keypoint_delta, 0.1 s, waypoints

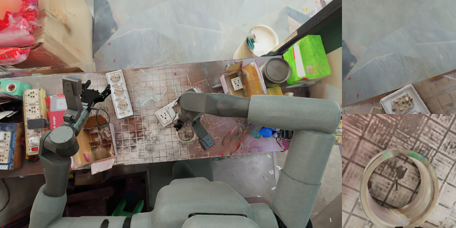R 58 845 30, -5 97 -22, -82 -17 -54, 11. L -271 732 183, 17 58 80, 98 0 -21, 70. Camera 927, 1 100 10, 100 -1 0

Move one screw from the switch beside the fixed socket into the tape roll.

R487502512496502513504505517
